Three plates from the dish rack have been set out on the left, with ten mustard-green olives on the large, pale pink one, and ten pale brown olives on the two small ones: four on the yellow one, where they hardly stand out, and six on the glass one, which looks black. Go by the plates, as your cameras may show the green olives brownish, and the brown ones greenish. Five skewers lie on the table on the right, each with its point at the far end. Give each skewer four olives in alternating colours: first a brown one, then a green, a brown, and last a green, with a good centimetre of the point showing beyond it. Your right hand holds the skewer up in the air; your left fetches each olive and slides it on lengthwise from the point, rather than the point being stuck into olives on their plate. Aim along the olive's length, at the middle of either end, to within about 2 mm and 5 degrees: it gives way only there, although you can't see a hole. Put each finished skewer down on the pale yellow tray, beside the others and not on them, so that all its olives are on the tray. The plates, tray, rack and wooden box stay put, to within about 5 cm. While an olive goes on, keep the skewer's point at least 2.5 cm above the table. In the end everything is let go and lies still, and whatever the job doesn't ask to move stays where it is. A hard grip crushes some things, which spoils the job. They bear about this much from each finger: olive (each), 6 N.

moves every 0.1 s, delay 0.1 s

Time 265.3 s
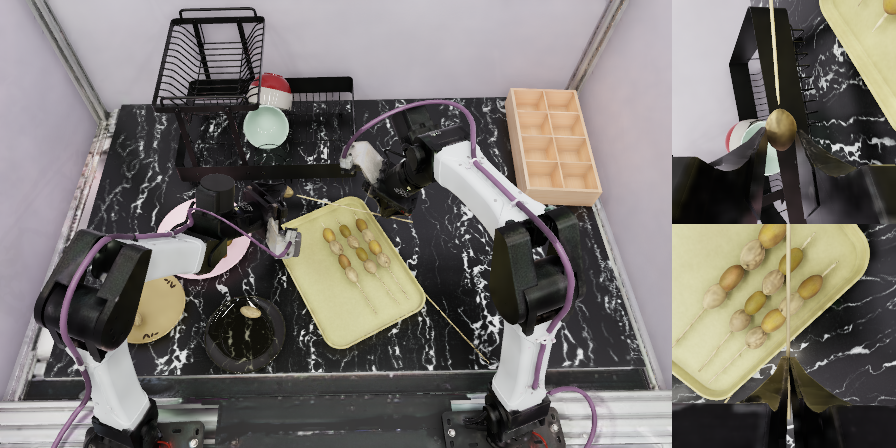C559 R524707382449585516528499596001 L476709397574537556483591462022

L512498494
L511497496500501498500
L509496498500499497500
L511497497500498496500
L515498496499498495500
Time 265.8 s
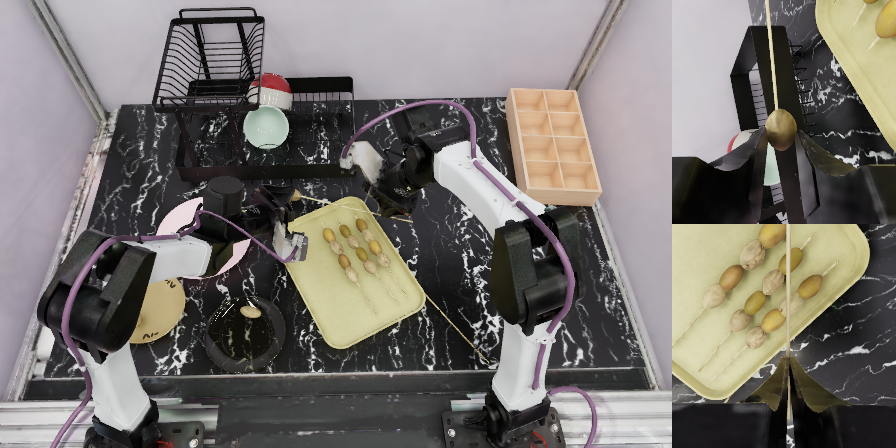C559 R524707382450585516528499596001 L480709395575538554482591463022

L513498496500499496500
L507500498499499496500
L502501500499499497500
L501501500500499497500
hold
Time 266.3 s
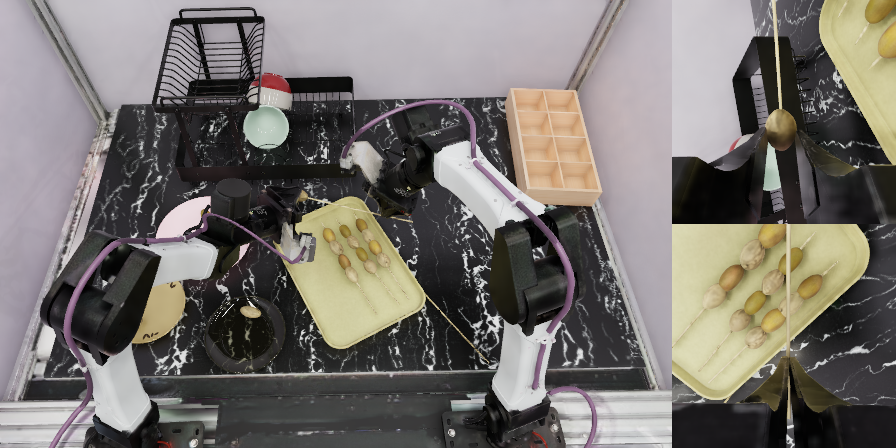C559 R524707382450585516528499596001 L483708394575536555483591462022

hold
hold
L502501500
L502502500
L501502500
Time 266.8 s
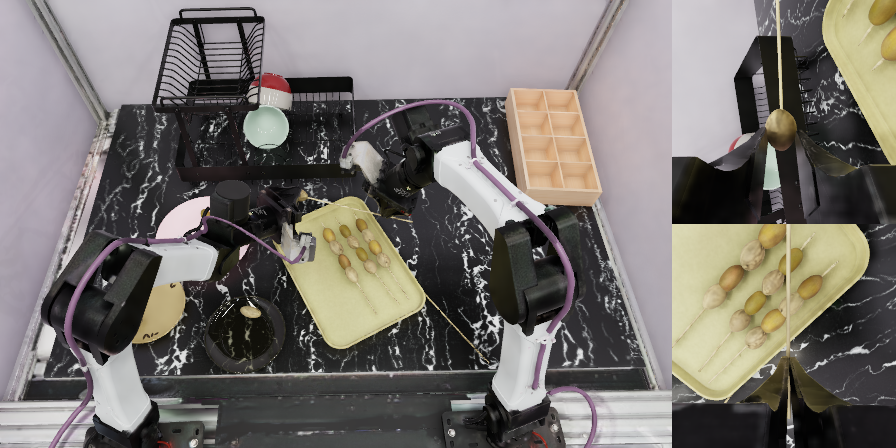C559 R524707382449585516528499596001 L484708394575535556486592463022

hold
hold
hold
L501501500499499501500
L503501500499498501500
L511501498
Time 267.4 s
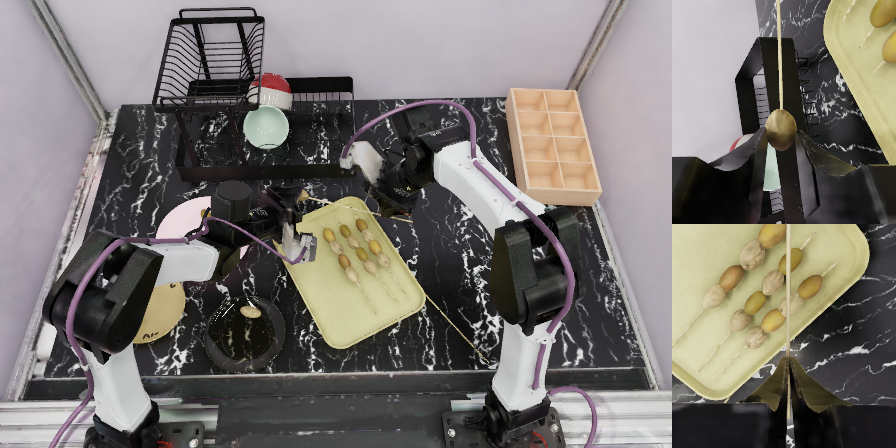C559 R524707382449585516528499596002 L484708394576534556486592463022

L518501496499497500500
L527500493499498500500
L533500491
L534498491499501500500
R498499502 L533496493
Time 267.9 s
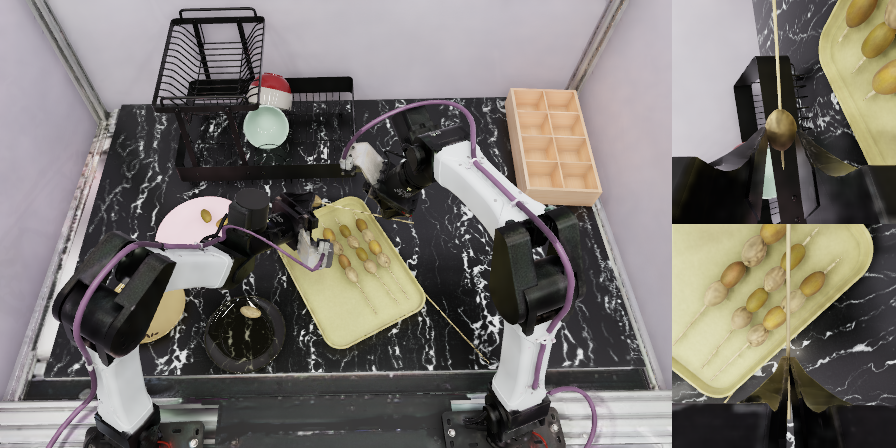C559 R524708381450586515528500596001 L492709391574535557486592463022

R497498503 L526495495
R498498503 L519495498499501499500
R498498503 L510495498499501499514
R498498503 L506495497499501499509
R498499502 L501496489496501500506
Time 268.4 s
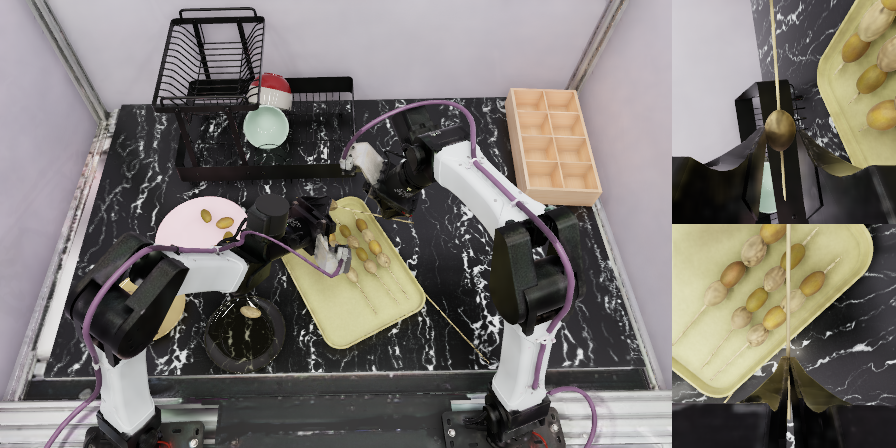C559 R524708382450585516528499596001 L499709389575535557486592463029

L496498482494500501500
R499500498 L483503475487497503500
R499500499499500502500 L473508469481495505500
R499499499 L455515475473491506500
R499500498500499502500 L442518484468486506500
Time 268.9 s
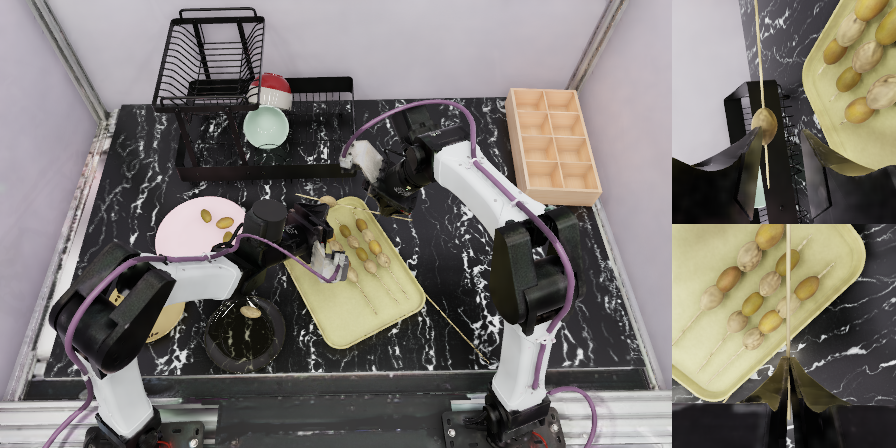C559 R523707383449584517528498596001 L496709382574540554485588454031

R499500497500499502500 L428520495463482504500
R500501496500499502500 L420522500459479502500
R502502495499499502500 L422518504457479498500
R503503494 L426511505458479495500
R505502494499500502500 L430509507460479491500
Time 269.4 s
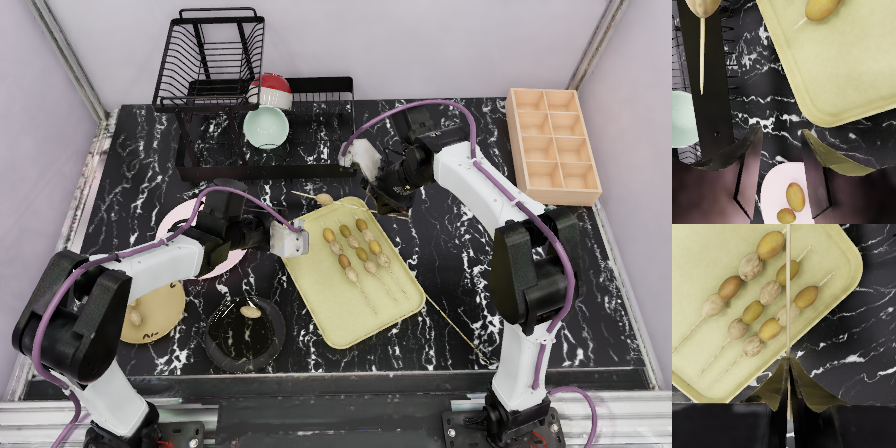C559 R522707383446583517527498596001 L469715386558563551500563422031

R505500496 L431516506461479489500
R505497498 L441523503464482489500
R502493501 L451522502469484488500
R500493502 L472516497476490489500
R499496501 L486511494482494491500
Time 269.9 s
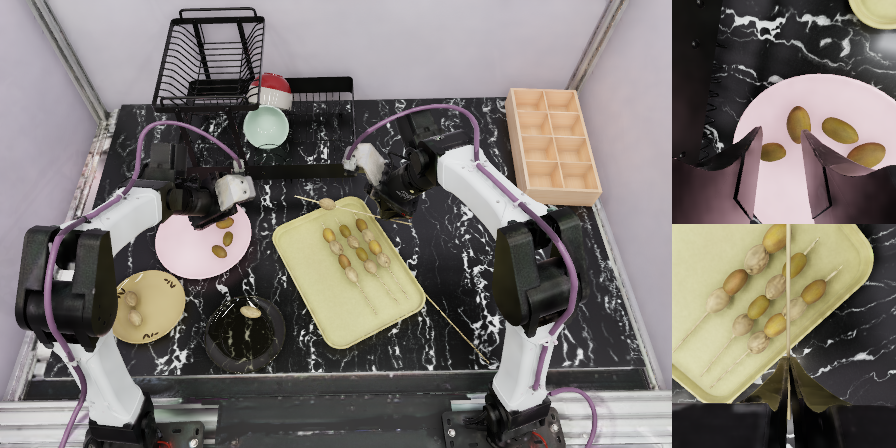C559 R523708381445582516528500596001 L442721396551574543529532410031

R500498500 L497504491487498493500
L502500491491500494500
L503496492494500495500
L502495493495501495500
L501495494496501496500
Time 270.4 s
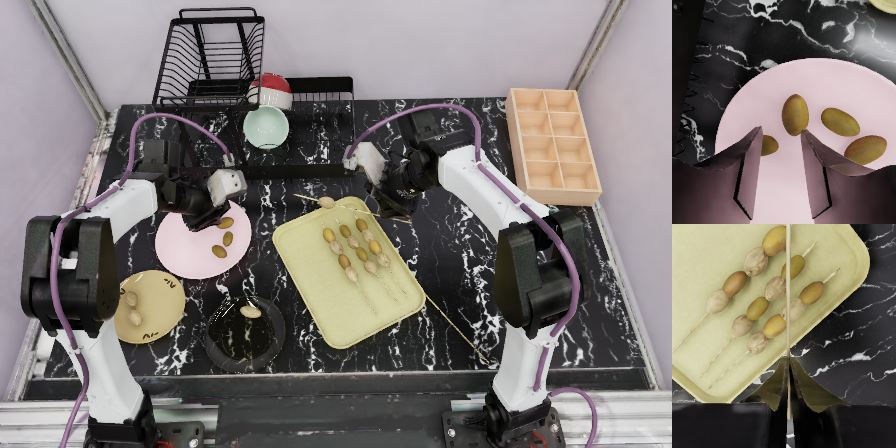C559 R523707382445582516527499596001 L439724396552576538535522409031

L501495494496501496500
L500495495497501497500
L500497496497501498500
L501498497
L501500498
